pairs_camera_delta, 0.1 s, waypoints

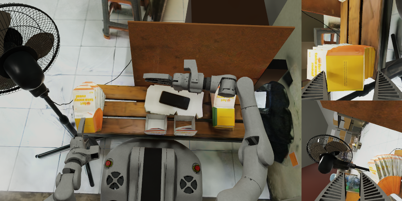R -13 -99 1127, -97 -11 19, 17 22 96, 35. L -327 145 1293, -4 -50 87, 1 87 50, 115. Camera 1348, 0 -45 -90

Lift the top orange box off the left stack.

R: rotation rx=+0.0 ry=-0.1 rz=-0.3 grip=+2 | L: position x=-2 y=-23 z=+11 rotation rx=+1.6 ry=-0.4 rz=-0.1 grip=-1
